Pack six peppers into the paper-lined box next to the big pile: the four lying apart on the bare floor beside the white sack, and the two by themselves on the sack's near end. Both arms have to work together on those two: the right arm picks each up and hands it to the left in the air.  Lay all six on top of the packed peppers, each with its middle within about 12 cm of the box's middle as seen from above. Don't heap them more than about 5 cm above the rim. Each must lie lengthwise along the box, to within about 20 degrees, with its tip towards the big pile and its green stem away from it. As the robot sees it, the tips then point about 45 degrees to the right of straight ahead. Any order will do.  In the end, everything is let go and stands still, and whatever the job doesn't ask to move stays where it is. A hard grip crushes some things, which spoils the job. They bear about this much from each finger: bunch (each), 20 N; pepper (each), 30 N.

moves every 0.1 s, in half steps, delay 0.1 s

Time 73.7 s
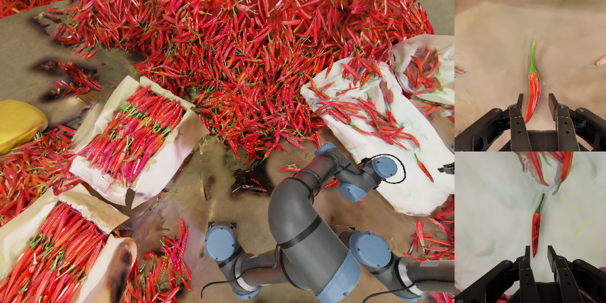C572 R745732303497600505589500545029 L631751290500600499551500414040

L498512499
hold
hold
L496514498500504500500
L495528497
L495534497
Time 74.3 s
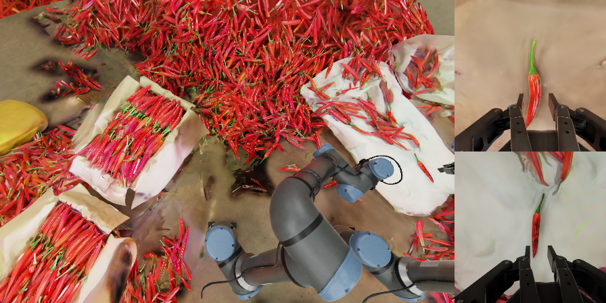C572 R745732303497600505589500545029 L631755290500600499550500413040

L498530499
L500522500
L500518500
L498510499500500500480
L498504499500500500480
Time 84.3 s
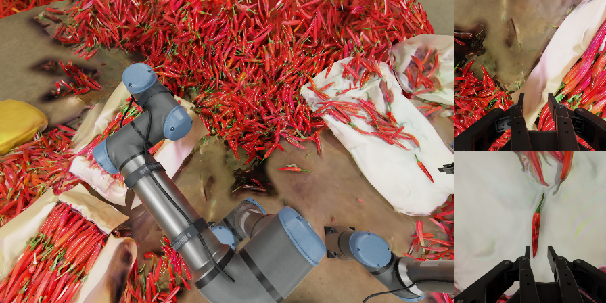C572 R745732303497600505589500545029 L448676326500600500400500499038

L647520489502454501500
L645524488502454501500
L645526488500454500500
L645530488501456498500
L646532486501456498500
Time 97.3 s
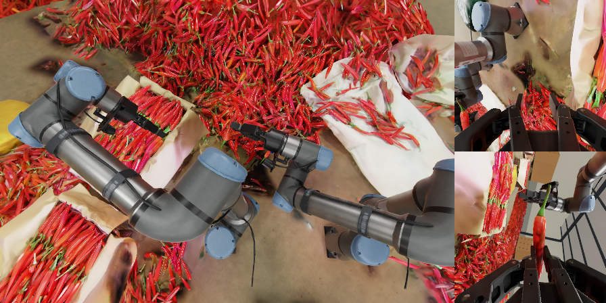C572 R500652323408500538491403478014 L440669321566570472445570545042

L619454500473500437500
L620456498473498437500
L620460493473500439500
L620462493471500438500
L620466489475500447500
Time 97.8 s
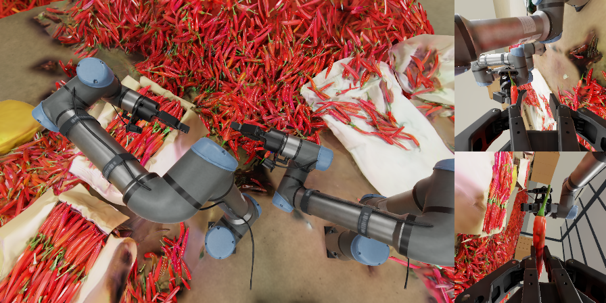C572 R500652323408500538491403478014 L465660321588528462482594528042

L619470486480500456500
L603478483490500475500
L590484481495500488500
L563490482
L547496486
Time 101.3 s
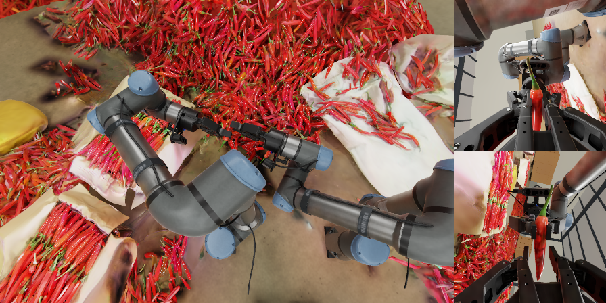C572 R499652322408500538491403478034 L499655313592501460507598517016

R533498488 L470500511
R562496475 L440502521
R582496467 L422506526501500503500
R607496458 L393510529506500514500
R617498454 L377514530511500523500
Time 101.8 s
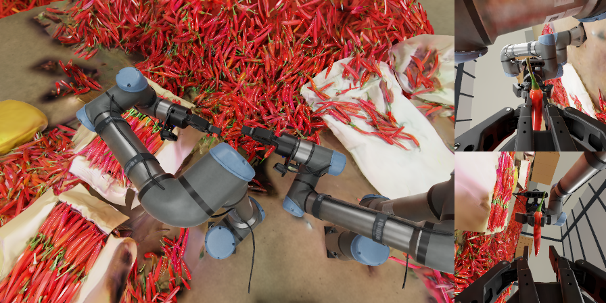C572 R511653318408501538491403479034 L488655317592502460505598517016

R612498456 L365518528519500539500
R596498461 L363522527522502545500
R568498472 L365524523525502553500
R550498481 L363528523525502553500
R524498492 L364528521526500556500
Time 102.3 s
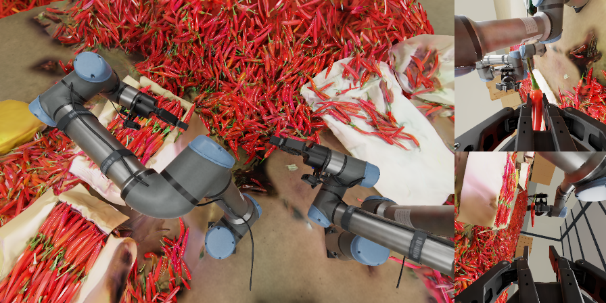C572 R532652309408500538491403478034 L458660323585537462475591533016

R511498496 L362530520526500556500
L365532519526500556500
L366532517527502554500
L366532517526502556500
L364534516526502556500
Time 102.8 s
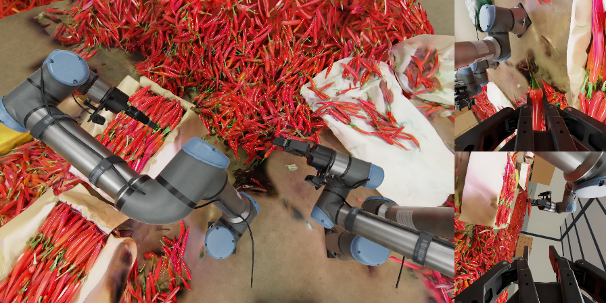C572 R534652308408500538491403478034 L426667328559576474440563549016

L367540515526502556500
L368542514526502556500
L370546513525502553500
L370550513525502553500
L373560512520502544500
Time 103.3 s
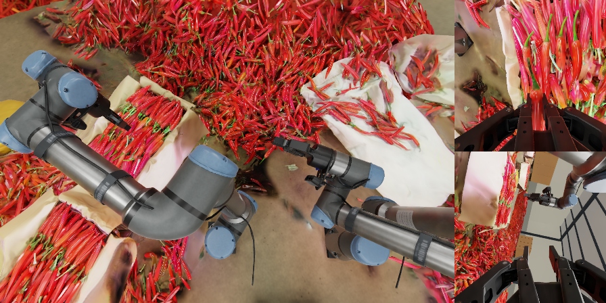C572 R534652308408500538491403478034 L396677331520598491422521559016

L377568509516502535500
L397572508506502519500
L416576507503502508500
L446566504
L461558502
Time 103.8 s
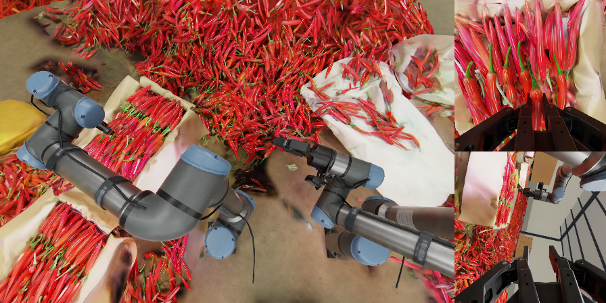C572 R534652308408500538491403478034 L372692333500600500421500561016

L483546503
L490536502
L497524501
L497520501
L500512500
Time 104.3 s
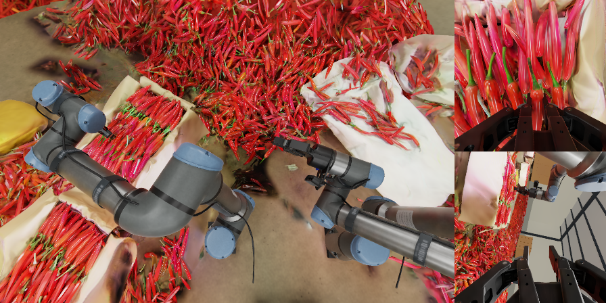C572 R534652308408500538491403478034 L368700334500600500421500561016

L500508500
hold
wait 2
L500502500500500500509
L500502500500500500509
L500486500500500500508
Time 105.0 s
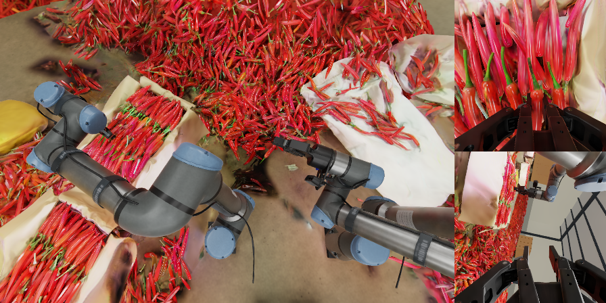C572 R534652308408500538491403478034 L368701334500600500421500561020

L500470500
L503440499
L506420496
L514392489
L522380484
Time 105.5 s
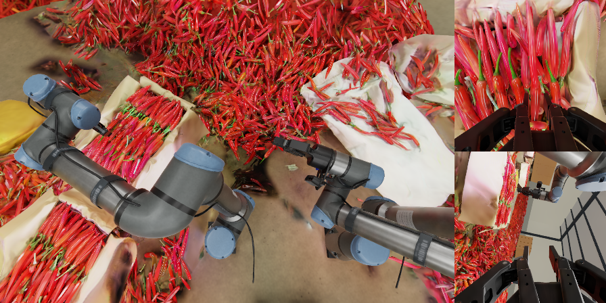C572 R534652308408500538491403478034 L369691333501600500421500561025

L531374478
L535380475
L538398474
L535414475
L528442480
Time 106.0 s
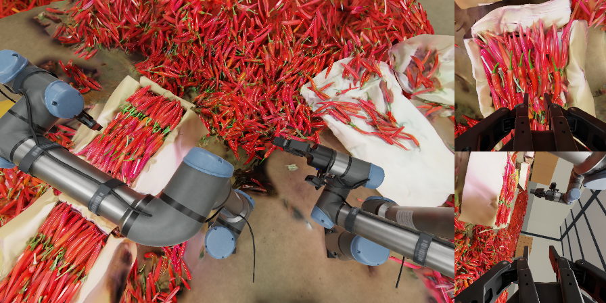C572 R534652308408500538491403478034 L376666328500600500421500561025

L519456485
L511478492
L504486496
L501496498
hold
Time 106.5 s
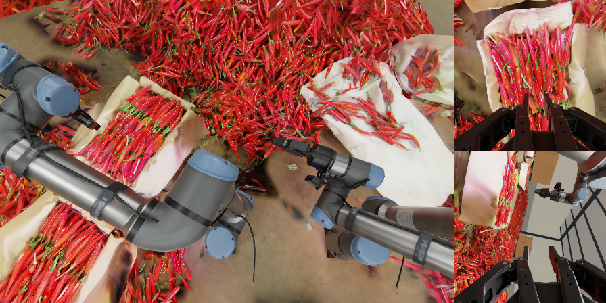C572 R534652308408500538491403478034 L379659326500600500421500561025

hold
hold
hold
hold
hold
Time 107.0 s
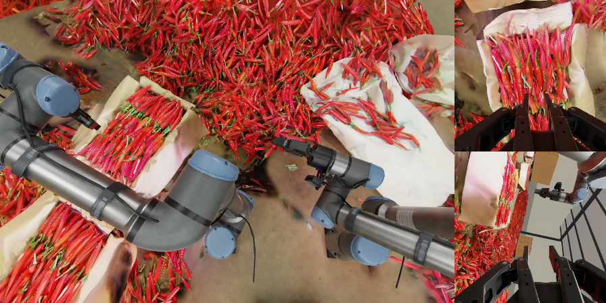C572 R534652308408500538491403478034 L379659326500600500421500561025

hold
hold
hold
hold
hold
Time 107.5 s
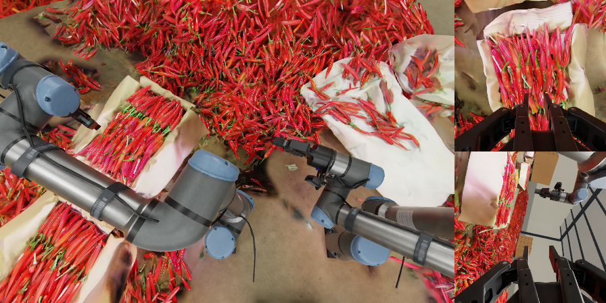C572 R534652308408500538491403478034 L379659326500600500421500561025

hold
hold
hold
hold
hold
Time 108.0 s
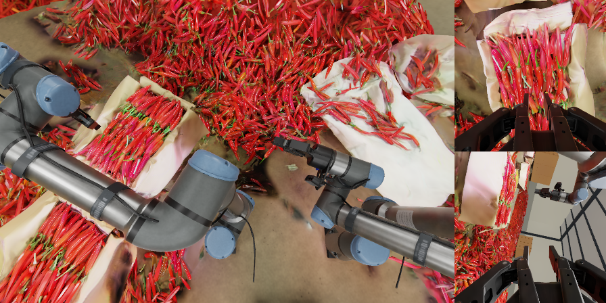C572 R534652308408500538491403478034 L379659326500600500421500561025

done
